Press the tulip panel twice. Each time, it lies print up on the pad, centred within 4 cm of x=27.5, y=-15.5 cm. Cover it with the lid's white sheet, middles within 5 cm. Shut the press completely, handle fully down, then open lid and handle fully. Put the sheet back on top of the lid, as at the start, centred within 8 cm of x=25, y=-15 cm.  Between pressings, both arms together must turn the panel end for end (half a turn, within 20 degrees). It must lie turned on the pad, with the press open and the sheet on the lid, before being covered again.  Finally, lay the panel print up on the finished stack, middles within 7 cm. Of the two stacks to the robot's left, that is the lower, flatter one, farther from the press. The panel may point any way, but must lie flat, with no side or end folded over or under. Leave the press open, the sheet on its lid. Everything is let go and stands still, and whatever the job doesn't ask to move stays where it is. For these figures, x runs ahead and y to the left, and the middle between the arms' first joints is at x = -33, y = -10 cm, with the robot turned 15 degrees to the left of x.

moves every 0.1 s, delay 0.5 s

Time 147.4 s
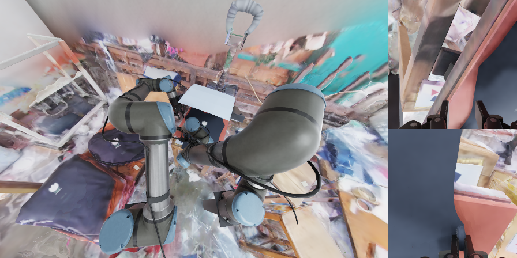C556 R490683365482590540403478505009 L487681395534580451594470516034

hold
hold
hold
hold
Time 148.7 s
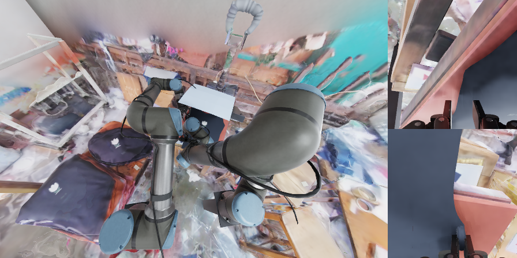C556 R490683365482590540403478505009 L493684391527576440596483521028

L500502500
L500500500
hold
L500499500
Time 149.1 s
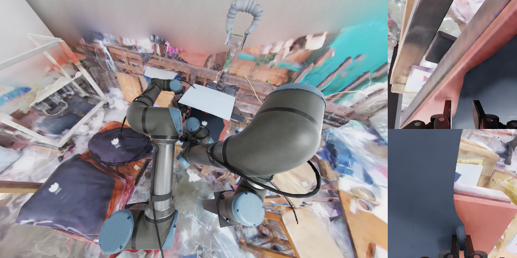C556 R490683365482590540403478505009 L494684391526576440596483521028

L500498500
L500497499
L500496500
L500497500
L500497500500500500472
L500499499500500500472
L500500499500500500473
L500500499500500500487
L500500499500500500488
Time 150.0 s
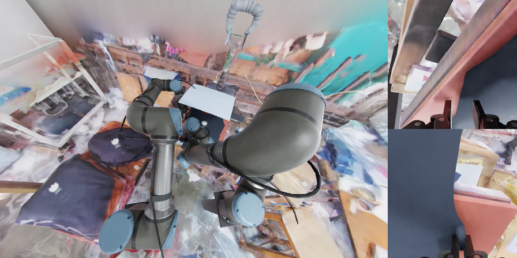C556 R490683365482590540403478505009 L494684391526576440596483521028

L500500499500500500488
hold
hold
hold
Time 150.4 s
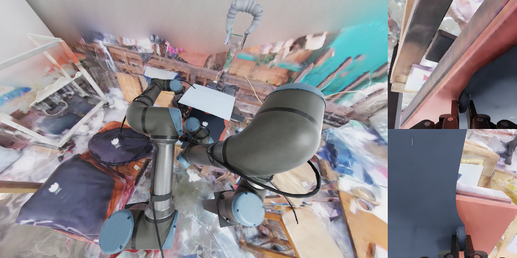C556 R490683365482590540403478505009 L494684391526576440596483521013

L501500499
L500500500
hold
hold
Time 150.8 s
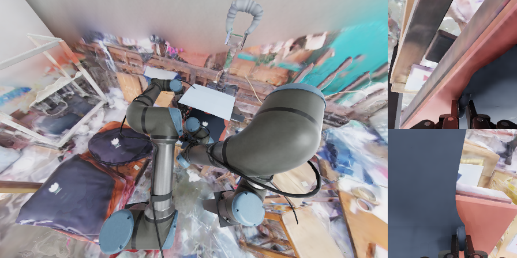C556 R490683365482590540403478505009 L494684391526576440596483521012

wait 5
R502500495500498500491 L498498495500497500490
R504500490500495499491 L496496490500494500490
R505500486500492498491 L494494486500492500490
R505500487500492498491 L494493487500493500490
R506500487500492496491 L495495486500494499490
R508500486500492495491 L496497485500494499490
R509501485501492493491 L497498484500494499490
R509501486501492494491 L497498485500495500490
R509501487501492494491 L498499485500495500490
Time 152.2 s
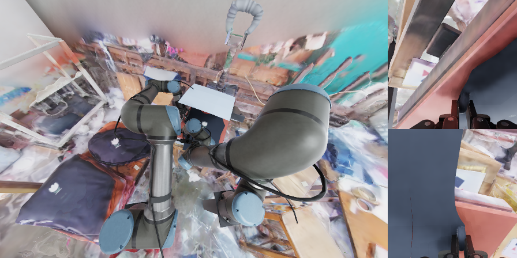C556 R491683362480590539402479499009 L492683387530576442595483528012

R510501488500492495491 L498499485500495500490
R511501487501492494491 L499499484500494500490
R511501488501493495491 L499499485501495500490
R512501488501492495491 L500499484500495500490
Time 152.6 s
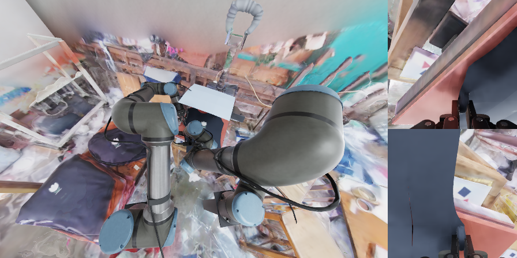C556 R494683357482591537402485488009 L491682382536575445592482535011

R513501489501492495491 L500499485500495500490
R514501488501492495491 L500499484500495500490
R513501489501493496491 L500500485500495500490
R514501490501492496491 L501499485500495500490
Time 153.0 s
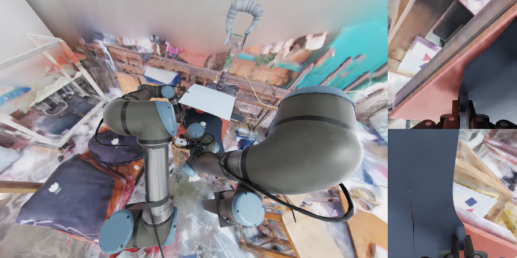C556 R497683352484592537403493477009 L491682376540575448589482541011

R514501491502491496491 L503500486500495500491
R515501491502491496491 L503499485500495500491
R514501491501492497491 L503500486500495500491
R514501492501491497491 L503499486499495500491
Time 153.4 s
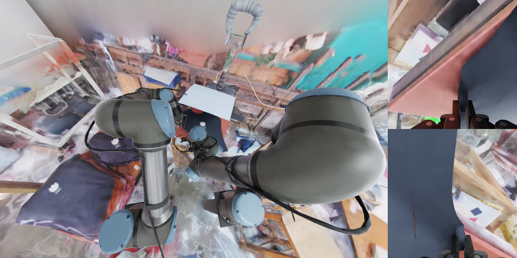C556 R501683347485592536406498467009 L492682370543575450587481546010

R516501493501491498491 L505500486499495501491
R517501493501490498491 L505500486499494501491
R516501493501491498491 L505500486500495501491
R516501494501491497491 L506500486500494500492
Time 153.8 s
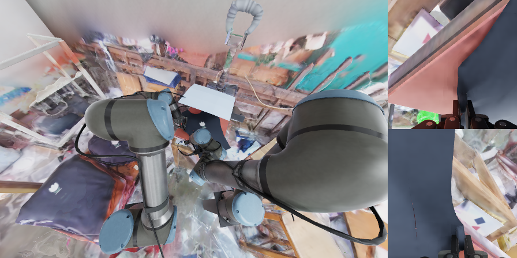C556 R505683344485592536410502457009 L493682366546575453584481551009

R517501495502491498491 L507499487500494500492
R518501495501491498491 L508500486499493501492
R517501495501491498491 L507500487499494501492
R517501496501491498491 L508500487499492501492
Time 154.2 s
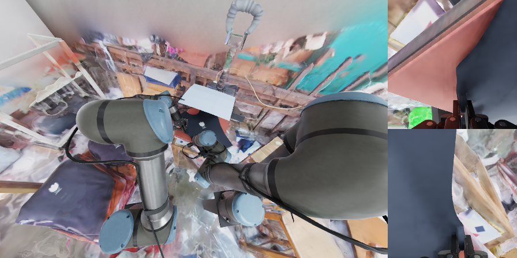C556 R510683341483592535416504447009 L495682361549575456580482557009

R517501497502490498491 L509500487499491501492
R518501497502490498491 L510500487499490501492
R516501497502491498491 L509500489499491501492
R517500498502491498491 L510500489499491500492
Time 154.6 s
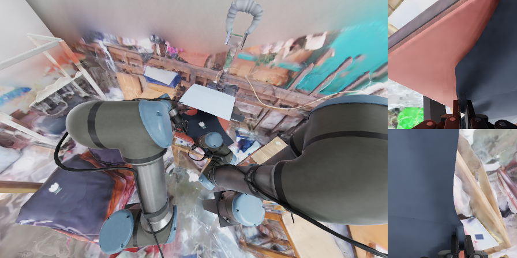C556 R515683339481592534423507437009 L497682357552575460575482563009

R517500499502491498491 L510500489499490500492
R518500499502490498491 L511500489499490500492
R516501499501491499491 L510500490499490501492
R517501499502491499491 L511500490499491501492
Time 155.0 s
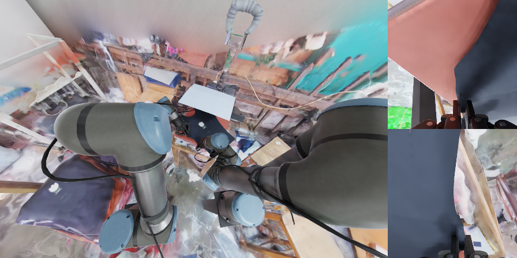C556 R521684338478592533432510428009 L501682353555576465568483572009

R517501500502491498491 L511500490500490501492
R518501500503491498491 L512499490499490500492
R516501500502491498491 L511500491499491500492
R517501501503491498491 L512500492499491500492
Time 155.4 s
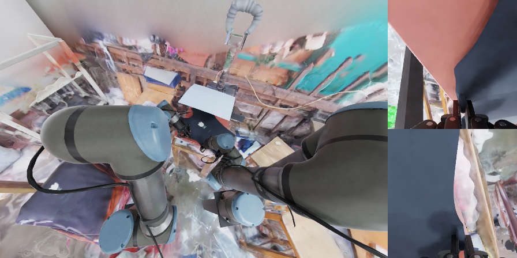C556 R526683337476591533442513420009 L505682350559575472558484580009

R517501501503491498491 L513500492500491501492
R518501502503491498491 L514499492500490501492
R516501501502491498491 L513500493499491500492
R516501502503491498491 L513500493499491500492
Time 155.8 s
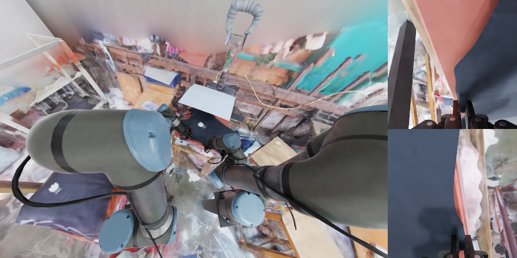C556 R533683337473591532453517413009 L509682347562576480547485587009

R516501503503491499491 L513500494499491500492
R517501504503491499491 L514499494500490500492
R516501503503491499491 L513500494499491500492
R516501504503491499491 L513500495499491500492
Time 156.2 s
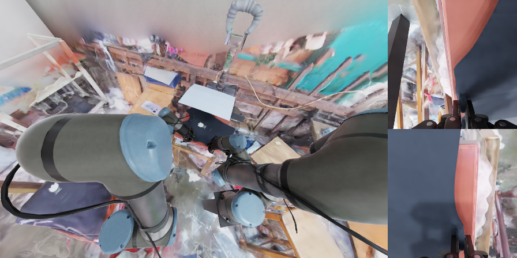C556 R538683337471590532464521409009 L514682344564576487536485592009

R516501504503491499491 L514500495499491500492
R516501505503491499491 L515500495500490500492
R516501504503491499491 L514500495499490500492
R516501505503491499491 L514500496499490500492
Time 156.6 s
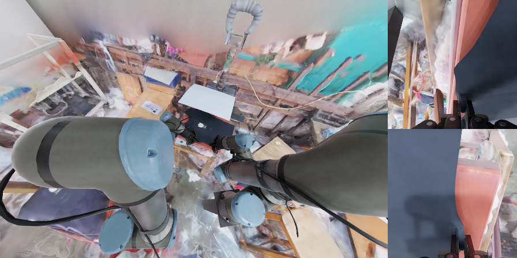C556 R543683338469589532474525407009 L518682343565576493526486595009

R515501506503491499491 L514501496498491500492
R516501506503491499491 L515501496499491501492
R515501506503491500491 L514501496499491501492
R515501506503491500491 L515501496499490500492
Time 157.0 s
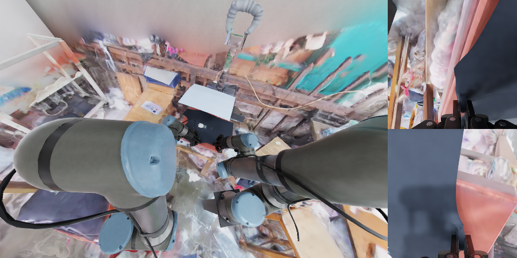C556 R549684340465588532487530405009 L524681341565576502513487598009

R515501506502490500491 L515502496498490500492
R516501506502490500491 L516502496497490500492
R515501505502491500491 L515501496498491500492
R514501505503491500491 L514501497498491500492
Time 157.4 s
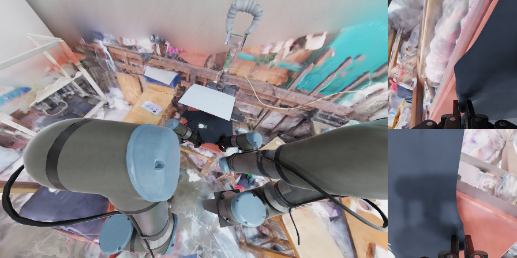C556 R554683342463587532497533406009 L529681340564576507503488599009

R514501506502491500491 L515501497498490500492
R514501507502490501491 L516501497497490500492
R514501506502491501491 L515501498498490499492
R513501507503490501491 L515501498498491499492
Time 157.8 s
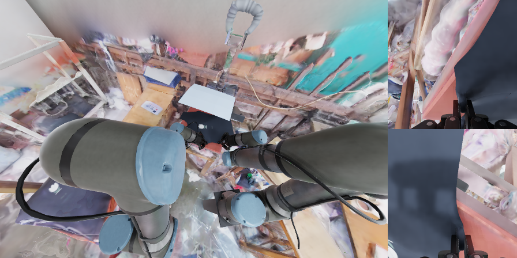C556 R559683344459586530509536407009 L535681340563576514490490599009

R513501508503490500491 L515501499498490499492
R513501509503490500491 L516501499497490500492
R512500508502491501491 L514500500498491500492
R511501509502491501491 L514500501498491500492
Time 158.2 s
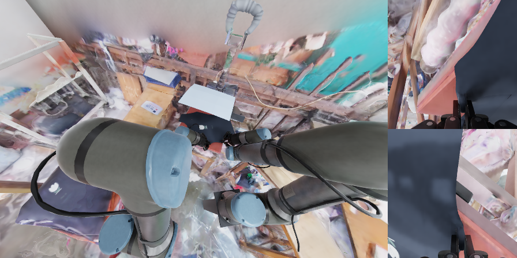C556 R564684346455585527520539410009 L540681339561577520478492597009

R511501510503490502491 L514500503498490499492
R512501511504490502491 L516500504498489499492
R509500509503492502491 L512500503499491499492
R508501510503492502491 L511500504499492500492
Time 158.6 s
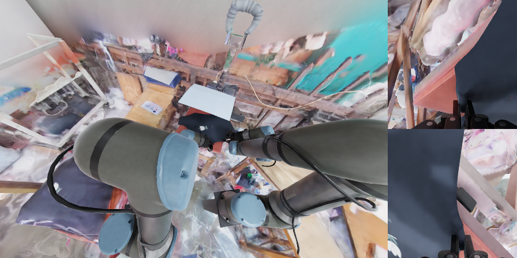C556 R569684349451584525531543415009 L546682339559577525466495594009

R507501511504491502491 L511501505499491499492
R509501514505490503491 L513500507499490499492
R506501510504493502491 L510500505499492499492
R506501511504493503491 L509499506499493500492
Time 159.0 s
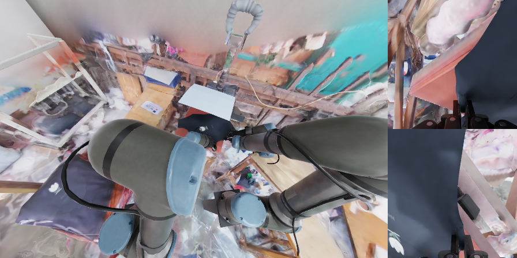C556 R573683353446581522540547421009 L551681340556577531454498589009

R506501511505492504491 L510500506499492500492
R508500514506490506491 L512499508499490500492
R505501509504494504491 L508500505500493499492
R504500510505494504491 L508499506500494499492
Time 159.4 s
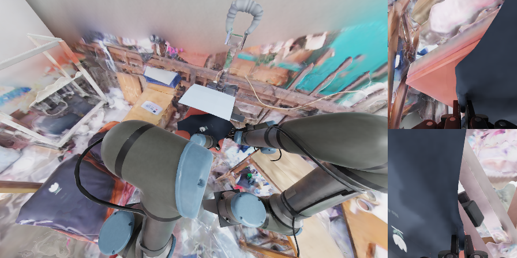C556 R575683357442579520547553429009 L555682342553577536444499583009

R504501511506493505491 L508500507500493499492
R506500514507491507491 L511499509499491500492
R505501514506491507491 L510499509499491500492
R505501514507491508491 L510499510499491500492
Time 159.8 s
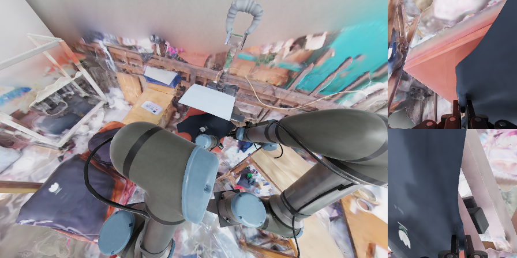C556 R577683362436574519551560438009 L559681344549577541436500577009

R504501513507492508491 L509499509500492499492
R504501512506493508491 L508499509500492499492
R503501512505493507491 L507499508500493499492
R503501511505493507491 L507499509499493500492
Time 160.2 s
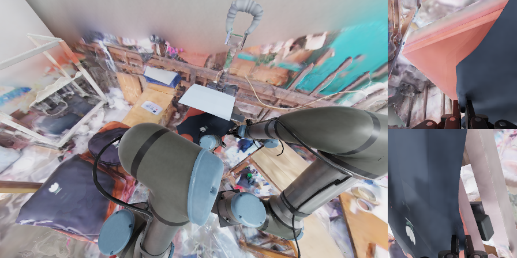C556 R579683366429568518552568448009 L562681347546577545429501570009

R503501508504495506491 L506500506499495500492
R502501507504496505491 L505500506500495500492
R502501507503496505491 L504500505500496499492
R501501508503495506491 L504499506500495500492
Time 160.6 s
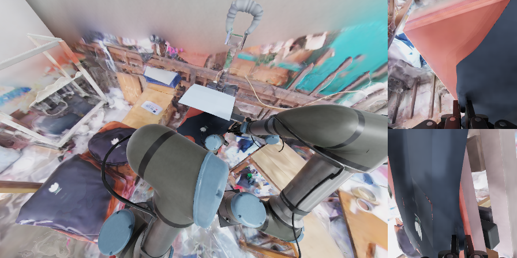C556 R580683372420558515549578461009 L565680351541577550421502562009

R502501507503496506491 L504499506500496500492
R501501506503497505491 L504499505500496500492
R502501504502498503491 L503500504
R501502504501498502491 L503500503500497500492
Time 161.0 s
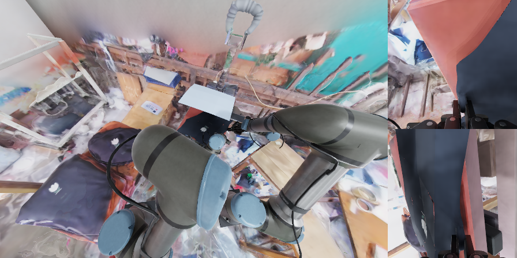C556 R581683375416552513546583469009 L567680353538577552417503556009

R501502504501499502491 L502500503
R500501504 L502499503500497500492
R500501503501500502491 L502500503
R500501503500500502491 L502500503500497500492
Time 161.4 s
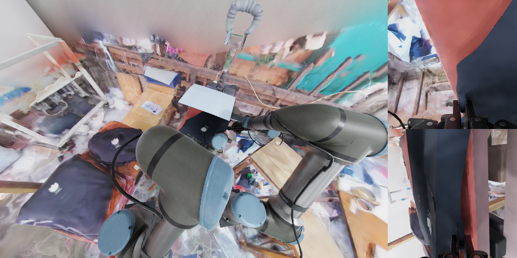C556 R581682377412547511543587473009 L568680355536577553415503553009

R500501503501500502491 L502500503
R500501503 L502499503500498500492
R500501502500500502491 L502500502500498500492
R500502502 L502500502
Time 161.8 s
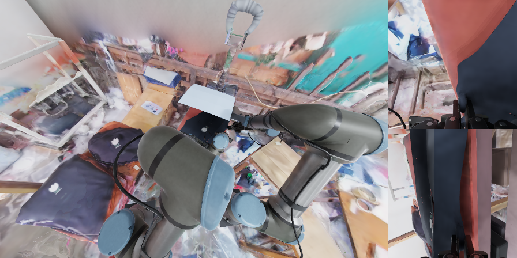C556 R581682379411544510541588476009 L569680356534577554414503550009

R500502502500500502491 L502500502500498500492
R501502502 L501500503
R501501502501500501491 L501499503500498500492
R501501502 L501499502
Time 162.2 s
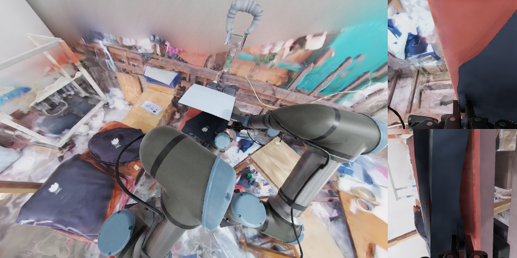C556 R581682380410543511539589477009 L570680357533577555412503548009

R500501502500500502491 L501500502500498500492
R500502502 L502500502
R500502502500501502491 L502500502500498499492
R501502501 L501500502
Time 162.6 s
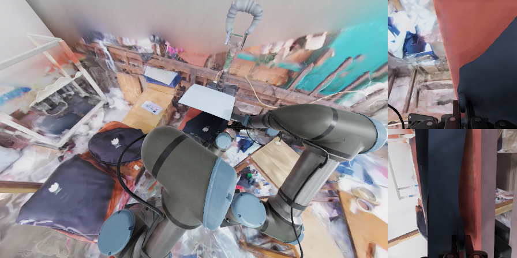C556 R581682381409541511538590477009 L570680358532577556411503546009

hold
hold
hold
hold
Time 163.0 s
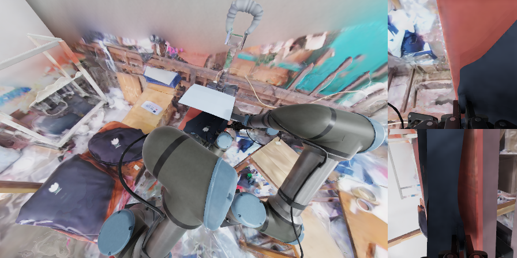C556 R581682382409539511536590478009 L571680359530577556410503544009

hold
hold
hold
hold
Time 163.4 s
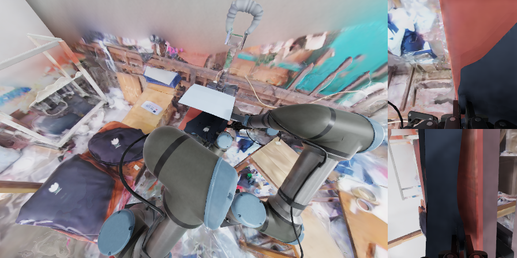C556 R581682382409539512536591478009 L571680359531577556410504543009

hold
hold
hold
hold
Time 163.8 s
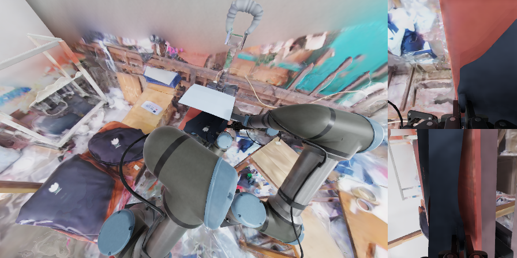C556 R581683382409539512536591478009 L571680359531577556410504543009

R500500500500500500514 L500499500500500500532
R500500500500500500511 L500499500500500500532
R500500500500500500511 L500499500500500500532
L500500500500500501522
L500500500500500501510
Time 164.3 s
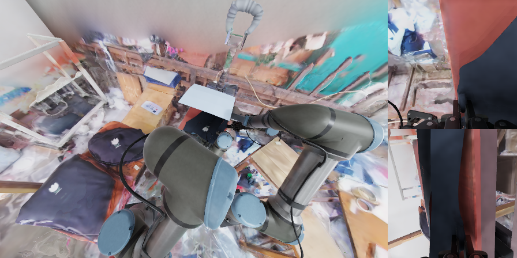C556 R581683382409539512536591478009 L571680359531577557410504543009

hold
hold
R505496499
R510492498
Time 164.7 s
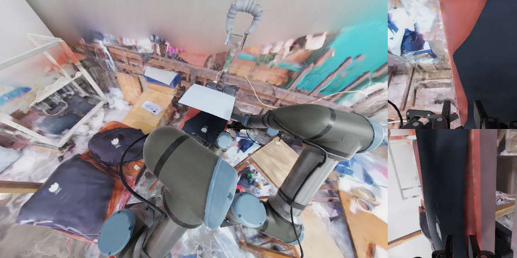C556 R581683382409539512536591477020 L571680359531577557410504543036

R524483497
R533476497
R539468492500501499500
R538464486499503499500
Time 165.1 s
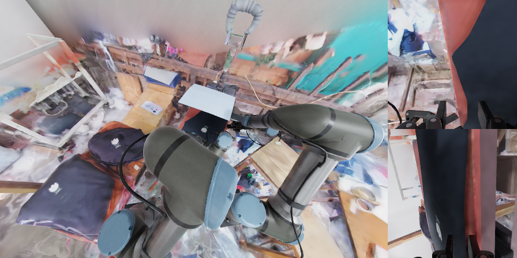C556 R581683382409539512535591477020 L571680359530577557410503543041

R529460476497506498500
R520460470496508498500
R507458461493511496500
R502457457491514495500
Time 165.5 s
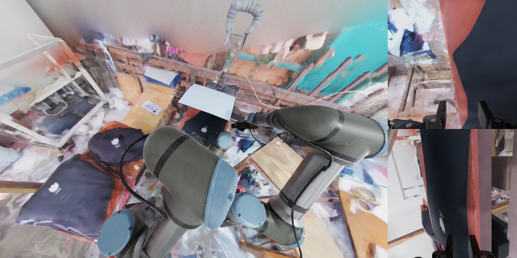C556 R592676380409539512535591477020 L571680359530577557410503543041

R497456454490516494500
R497456455490516495500
R496456456489517495500
R497455456489517494500
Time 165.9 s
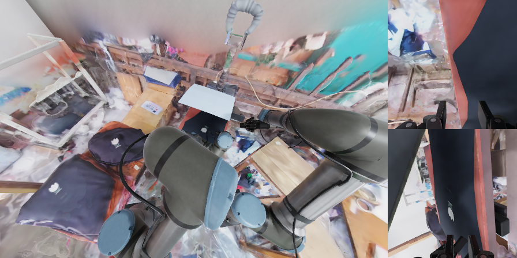C556 R600662370411542518535588468020 L571680359530577557410503543041

R497456456488518494500
R498457456489517494500
R498458457488518494500
R499459458489517494500
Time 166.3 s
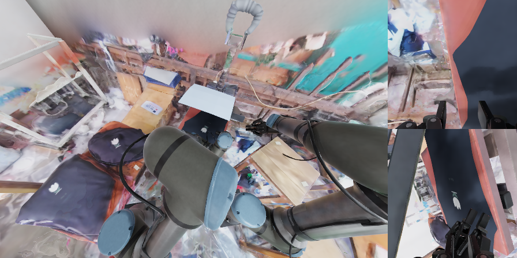C556 R599648355418550528533581452020 L571680359530577557410503543041

R499459459488518494500
R500460459489518494500
R500460459488518494500
R500460458488518494500
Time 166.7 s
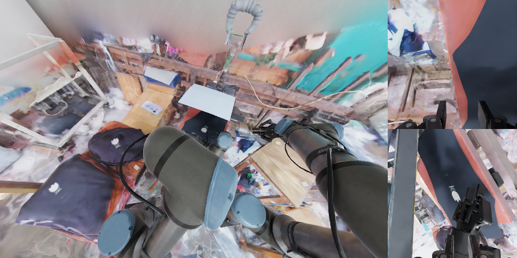C556 R598632339429560537525570434020 L571680359530577557410503543041

R500463463489516494500
R500467467491514495500
R500477478494510497500
R500483484496507498500
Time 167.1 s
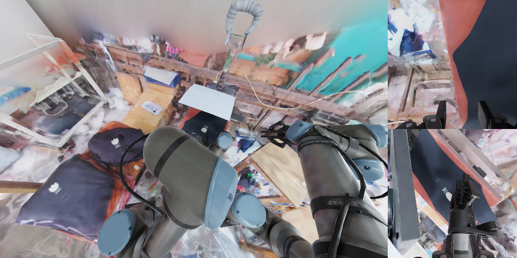C556 R598617324443571542513558419020 L571680359530577557410503543041

R500492493498503498500
R500495497
hold
R500498500
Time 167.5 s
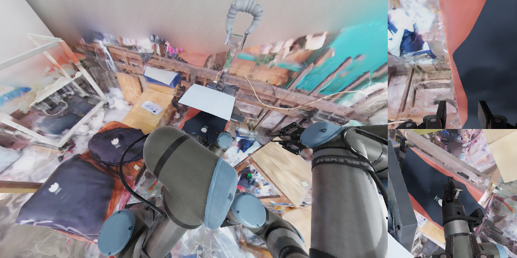C556 R598605310457580541500546411020 L571680359530577557410503543041

hold
hold
hold
L498495496500500499517
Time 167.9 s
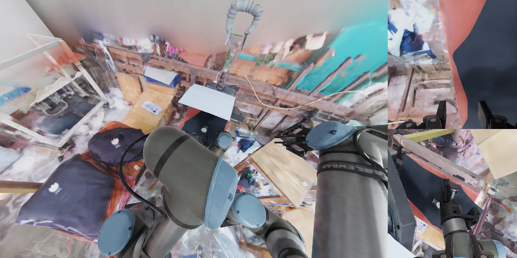C556 R598602308460582540497543410020 L571680359530577557410503543041

L496490493500500499517
L492481487500498497517
L488477484500496495506
L482473479499494490500
L480471477499492486500
L477472477499490483500
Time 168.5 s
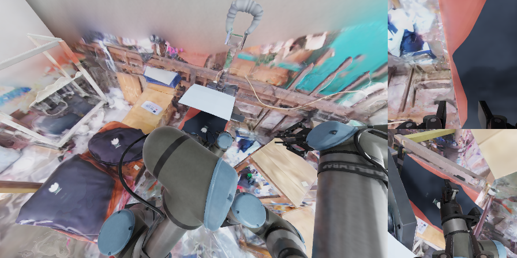C556 R598602308460582541497543410020 L570679358530577557410503543046

L478473478499489482500
L477474478499489482500
L477474478499489482500
L476474478499489482500
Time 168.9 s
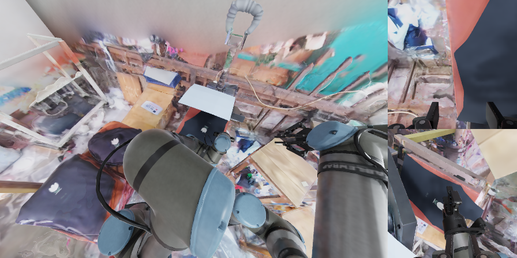C556 R598602308460582541497543410020 L566671352533574558408511538058

L476474479499489481500
L477473479499489481500
L477474478499489481500
L477474478498489481500
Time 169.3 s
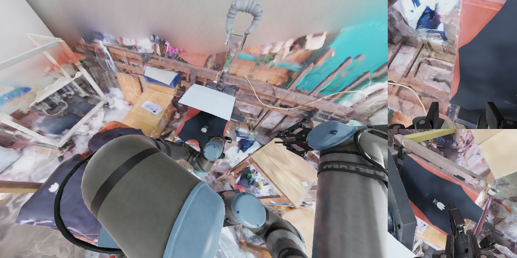C556 R598602308460582541497543410020 L557661343541567562409532526058

L476474478498489481500
L476474479499489482500
L476474478499489482500
L476474479499489482500
